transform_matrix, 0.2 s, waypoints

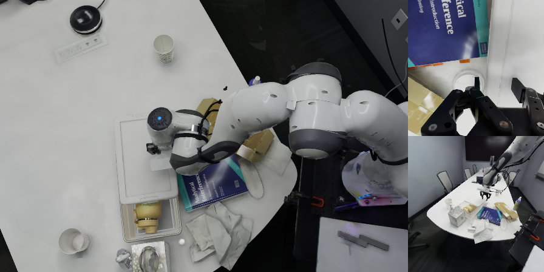R 663 -4 132, 0 0 -100, 96 30 0, 55. Camera 486 355 1483, 5 -31 -95, -99 -15 0
matrix: -0.296 0.955 0.002 0.663 0.955 0.296 -0.002 -0.004 -0.003 0.002 -1.000 0.132; gripper: 0.055

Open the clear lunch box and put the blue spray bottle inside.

matrix: -0.298 0.955 0.000 0.662 0.955 0.298 -0.003 -0.002 -0.003 -0.001 -1.000 0.161; gripper: 0.076
